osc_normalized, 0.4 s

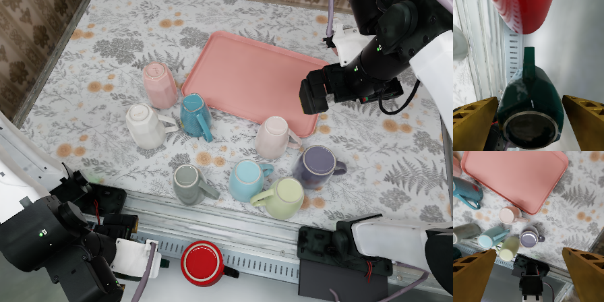R 220 -202 246, 21 9 -97, 42 -91 0, 93. L -108 137 82, 3 -16 -99, -100 -9 -2, 93. Camera -119 -67 701, 40 8 -91, 20 -98 0

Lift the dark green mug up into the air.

[0.000, 0.000, 0.000, 0.000, 0.000, 0.000, -0.15, -0.002, 0.001, -0.001, -0.002, 0.003, -0.003, -0.14]
